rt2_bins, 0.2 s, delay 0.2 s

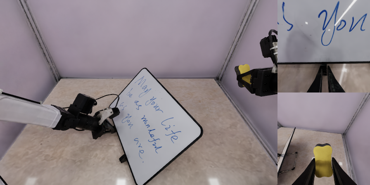R 276 -329 335, 88 17 -45, 19 -98 1, 37. L 302 131 32, 28 -63 -73, -92 -40 0, 13. Camera -86 2 583, 76 0 -65, 0 -100 -1

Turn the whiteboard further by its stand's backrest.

0 128 128 128 128 128 128 255 124 121 128 128 128 148 255
